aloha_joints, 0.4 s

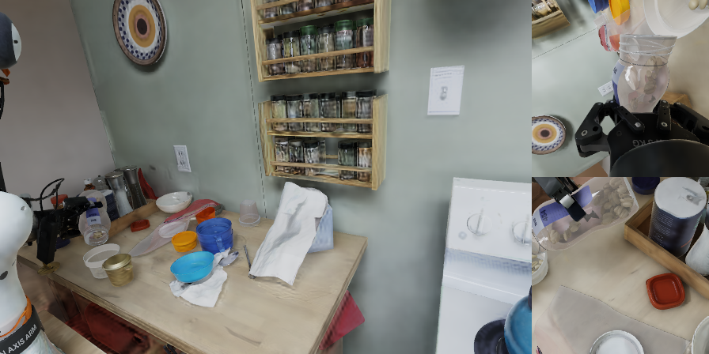R joints 23 16 44 -154 -105 96 100, 366 288 134, 96 -14 -24, -15 48 -86, 72. Camera -97 -643 516, 80 50 -34, 50 -86 -10
[0.399, 0.284, 0.760, -2.681, -1.835, 1.678, 1.737, 0.82]

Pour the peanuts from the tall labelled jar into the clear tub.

[0.389, 0.204, 0.771, -2.742, -1.828, 1.691, 1.915, 0.57]
